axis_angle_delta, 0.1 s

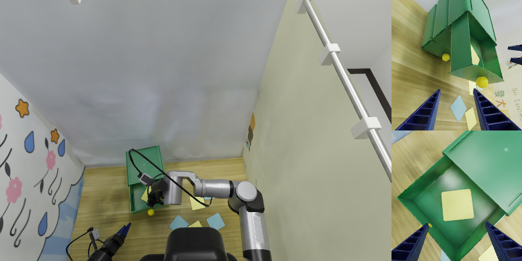R 365 161 262, 21 46 -87, 85 -52 -7, 86. L 227 292 198, 83 -35 -43, 12 -64 76, 51. Camera 67 -22 1368, 49 -2 -87, -3 -100 0

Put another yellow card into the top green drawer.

right position: -0.1 -2.4 0.3; rotation: 0.20 -0.17 -0.97 3.0; gripper: 9.7
left position: 0.0 0.0 0.0; gripper: 5.2
